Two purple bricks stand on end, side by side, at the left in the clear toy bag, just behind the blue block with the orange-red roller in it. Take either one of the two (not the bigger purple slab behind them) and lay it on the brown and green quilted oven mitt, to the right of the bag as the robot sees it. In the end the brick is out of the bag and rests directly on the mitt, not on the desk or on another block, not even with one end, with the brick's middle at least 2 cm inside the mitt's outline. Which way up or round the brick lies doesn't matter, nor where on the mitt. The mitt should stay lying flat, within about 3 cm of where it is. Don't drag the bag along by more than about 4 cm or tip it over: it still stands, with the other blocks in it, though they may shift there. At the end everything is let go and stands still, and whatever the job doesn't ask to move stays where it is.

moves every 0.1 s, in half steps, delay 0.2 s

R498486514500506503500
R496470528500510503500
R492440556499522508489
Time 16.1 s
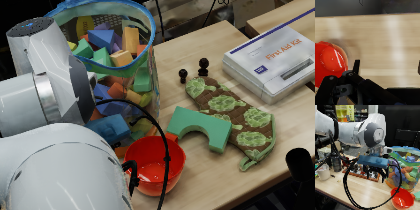C545 R466688389515599496413511451088e487600278

R488414577497532512489
R487394595494540515484
R485386606494544515493
R484384615492546516486
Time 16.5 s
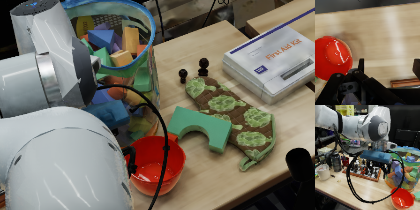C545 R465679397510599497408508461076e485599283

R481384617491546514492
R479388626492546516483
R479394631492544516489
R477412642496542518491
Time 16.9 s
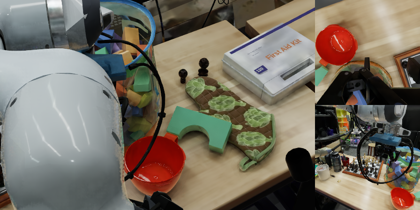C545 R463662412501600495402500482060e481597297

R477428652498542517500
R476452661502538516500
R475468666504536515500
R477492665505532514500
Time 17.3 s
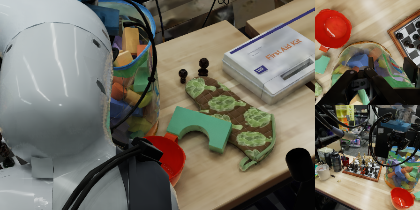C545 R460650432490600499400490501050e475599314

R477506662505530514500
R482538629499524508500
R486564601494518505500
R490584563487512502500
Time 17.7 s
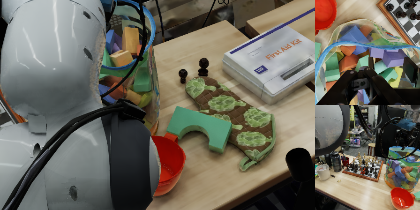C545 R457651450485599503402484514050e472604330

R493592538484508502500
R496578521486506501500
R497562510488506501500
R496530508494504502500
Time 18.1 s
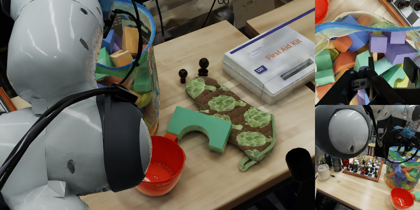C545 R456665459485599497403486519050e469611342

R495508506498504504500
R496496505501504504500
R496492505501504504500
R496492505501504504500
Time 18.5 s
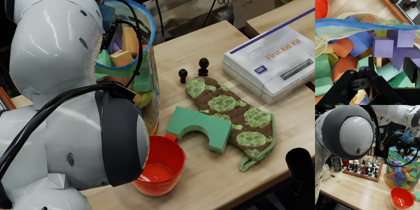C545 R456671459486599493403487520050e469613345

R496492505501504504500
R496492505
R497496502
hold
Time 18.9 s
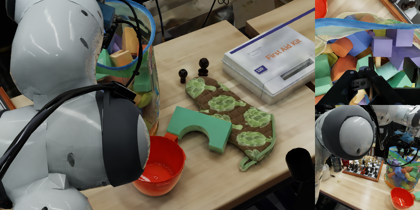C545 R456671460484599494403486521050e469613345

hold
hold
hold
R500522497
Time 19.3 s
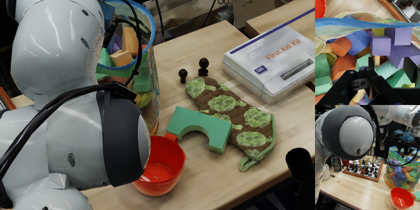C545 R456670460484598494403485521050e469613345

R502540496500502500500
R499556496
R497564492
R492564489
R490556487
R492542486
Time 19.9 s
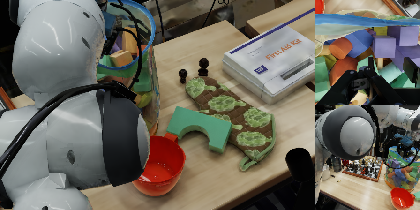C545 R456678461484598494404485523050e469613345

R492534486
R493526488
R492524489
R493518488
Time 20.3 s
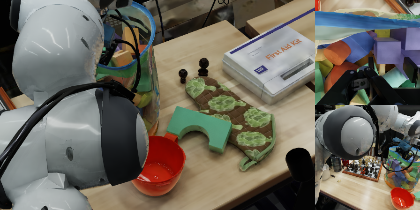C545 R455684461484598493404486523050e468613345

R493518488
R493520488
R492522489
R493518490
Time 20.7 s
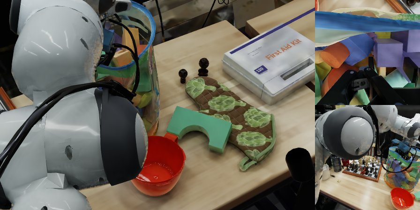C545 R455686460484598493404486523050e468613345

R494514489
R496508491
R497506490
R497506490
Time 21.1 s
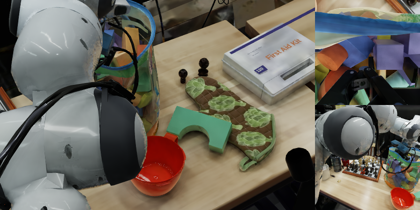C545 R454688460484598493404486523050e468613345

R497506490
R497504490
R499500488
R500496490
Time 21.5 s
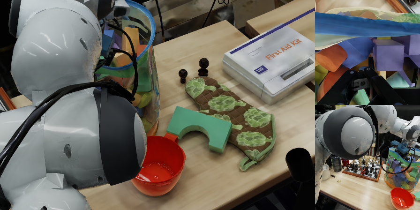C545 R454689460484598494404485523050e468613344

R504496492
R504496495
R505500496
R504502499
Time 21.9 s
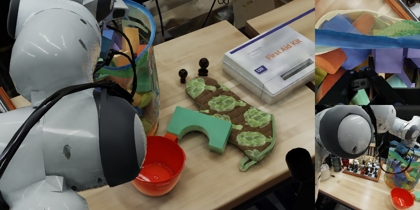C545 R453688459483598495404485523050e468612343

R504502499
R504502499
R504502499
R504502499
R504502499
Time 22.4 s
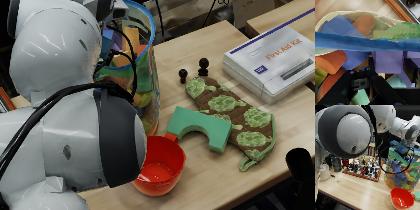C545 R453688459483598494404485522050e468612343

hold
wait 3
R500500500497502500460
R500500500497502500460
R500500500499502498460
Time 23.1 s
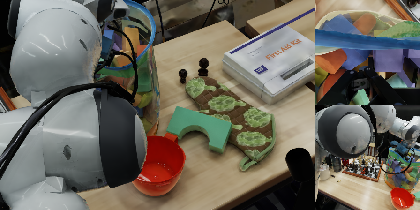C545 R454688459483598494404485522048e468612343

R498500504500500500462
R495500504500500500467
R495500504500500500467
R498500504500500500467
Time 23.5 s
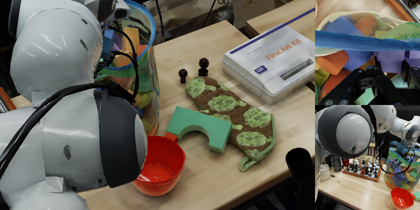C545 R454689459483598494404485523033e468612343

R498500504
R498500504
R498500504
R498500504
R501478504
R504456505
R508426504
R515404506
R526392505503502498490
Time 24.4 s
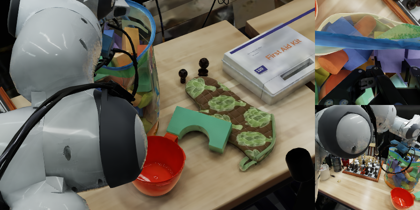C545 R454686458483598493404485522033e468612343

R534388505505502496490
R551382501512498496490
R567376499518494494490
R586366498526488491490
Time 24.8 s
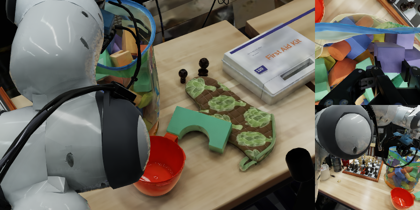C545 R457669459483598495403485521033e470611342

R600360493529484488490
R614368489530480487490
R625378486529478486490
R645414486524478482490
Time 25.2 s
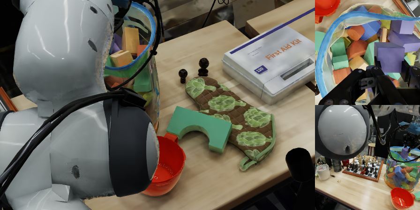C545 R469650460487599507402486514033e473608338

R657444489517478480490
R667476492513478478490
R669496498510478477490
R667520499506478478490
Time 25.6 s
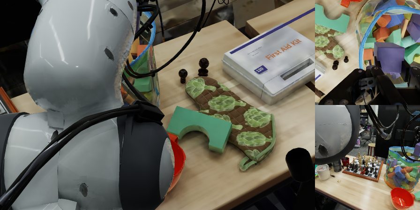C545 R491639457494599515400494503033e477606333

R663540500503478480490
R651572504497480482490
R641596504492482486490
R625618506489482488490
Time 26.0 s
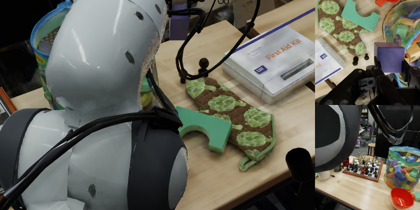C545 R515642456501599515400502493033e481607335

R615630506487484492490
R606634505485484494490
R602636506485484496490
R599634505485484496490
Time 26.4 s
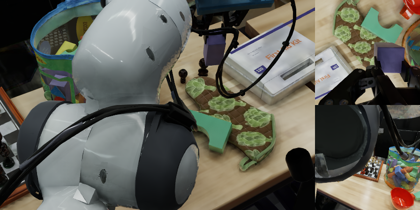C545 R532661455504600506401504486033e485611341

R600634507486484498490
R597626509487486500490
R595620513489486498490
R579592518492488499490
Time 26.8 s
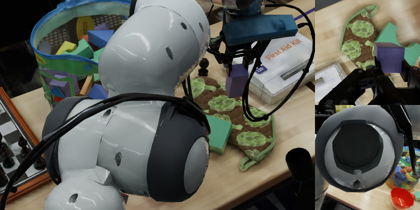C545 R546683453504600494402503480033e489618349

R562570523497490500490
R538534524503492500490
R521510524506494501490
R511494522507496502490
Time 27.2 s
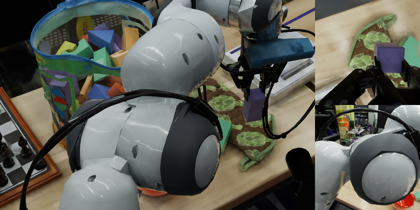C545 R555697452506599487403502476033e493625355

R507490520507496502490
R506492515507498502490
R507494512505498504490
R506498511505498504490
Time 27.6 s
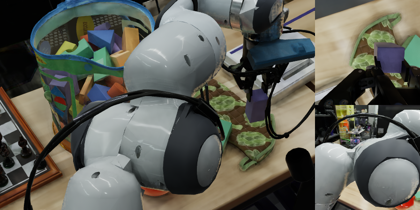C545 R556697454506599488403503475033e494626357

R503500508
R501500504
hold
hold
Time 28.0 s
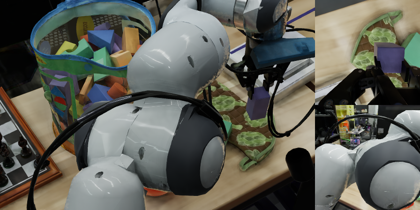C545 R557696455505599490403502474033e495627357

hold
hold
hold
hold
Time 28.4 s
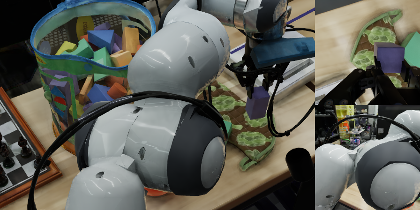C545 R557696455505599490404502474033e495627357

R505518504
R506534505497500500490
R510558510496500501490
R512574513494500502490
R514570515
R512560513
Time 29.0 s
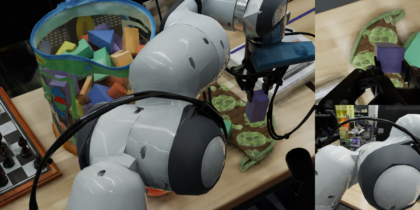C545 R557701455504599489404501474033e495629358

R510544510498500501490
R506532508
R504526505
R502526506
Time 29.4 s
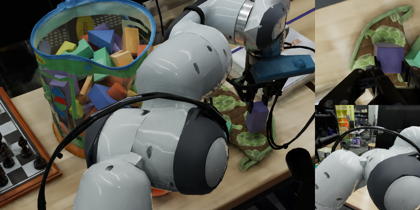C545 R559711457504599487403500474033e497634362

R501518504
R501510502
R500504500
hold
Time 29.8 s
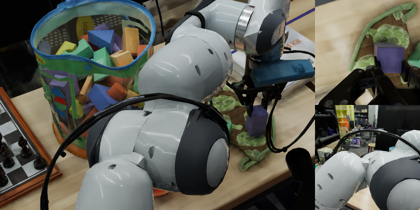C545 R559715457504599487403500474033e498635362

hold
R499500498500500500532
R499500498500500500532
R499500498500500500532
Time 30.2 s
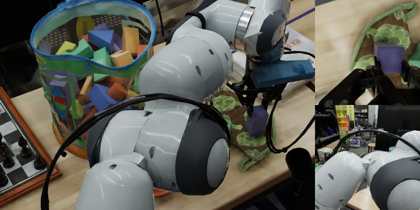C545 R559715457504599487403500474033e498635362

R499500498500500500525
R499500498500500500515
R499500498498500501505
hold
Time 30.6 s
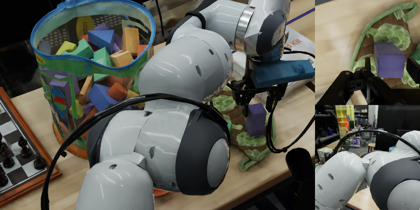C545 R559715458504599487403500474062e498635362

hold
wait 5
R499482498
R500466500
R500442500
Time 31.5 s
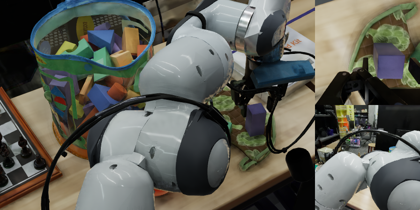C545 R559715457503599487403499474065e498635362

R500424497502500499500
R497408490505500496500
R495400484506500495500
R493410478505500496500
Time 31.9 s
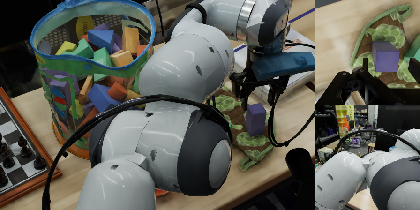C545 R559706458503599488404500474065e498634361

R492426473504500495500
R494456475
R496482475
R498498477495500496500
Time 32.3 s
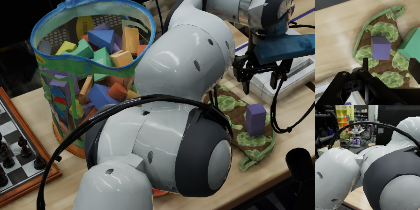C545 R558695458503600492403501474065e498630359

R499504478494500495500
R500502480495500494500
R501500482495500494500
R500498483
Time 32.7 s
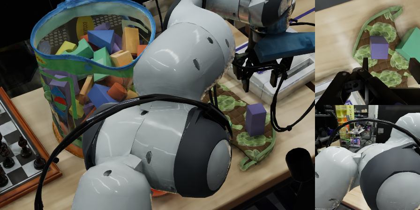C545 R558694457503600492403501474065e497629358

R500498487
R502498493
hold
R504502502
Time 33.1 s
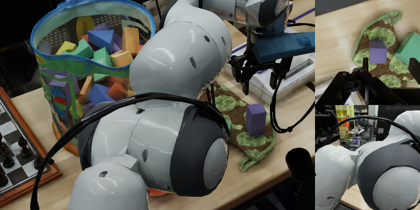C545 R557693454505599490404502473065e496627357

R502502503
R501502504
R501500504
hold
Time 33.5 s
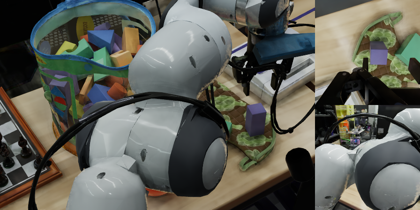C545 R558693454505599490404503473065e495626356

hold
hold
hold
hold
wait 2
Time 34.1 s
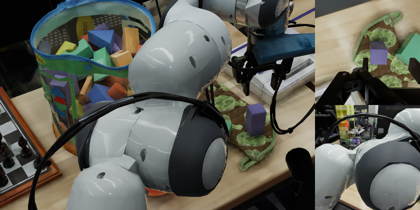C545 R558693454506599490403503474065e495626356

hold
hold
hold
hold
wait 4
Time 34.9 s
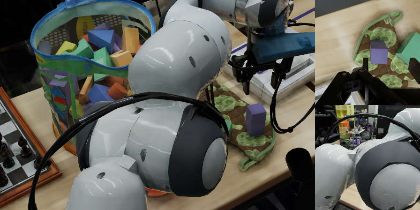C545 R558693455506599490404503474065e495626356

done
